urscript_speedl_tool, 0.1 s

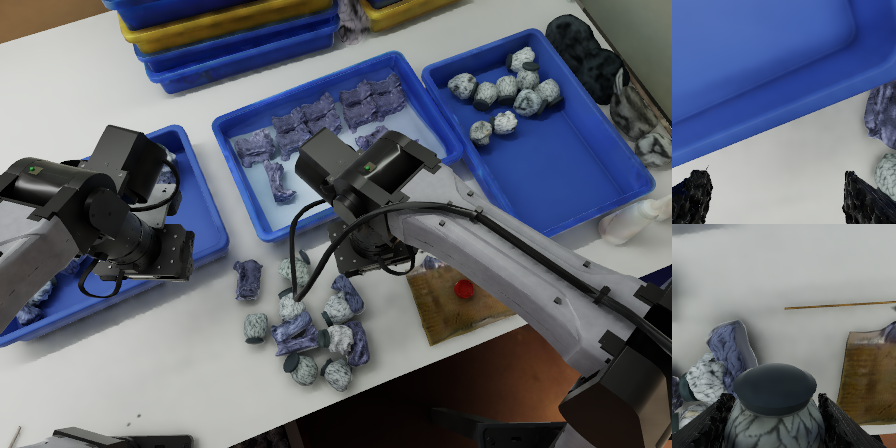R 48 594 165, 3 100 -3, 97 -2 25, 43. L -242 591 152, 0 100 0, 100 0 -1, 65. Camera 702, 0 94 35, 100 0 0

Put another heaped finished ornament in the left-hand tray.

speedl(in_tool([0.048, 0.126, -0.008, -0.02, -0.02, -0.07]), a=5) # right
rq_move(158) # right
speedl(in_tool([-0.040, 0.146, -0.001, 0.00, 0.01, -0.27]), a=5) # left
rq_move(79) # left
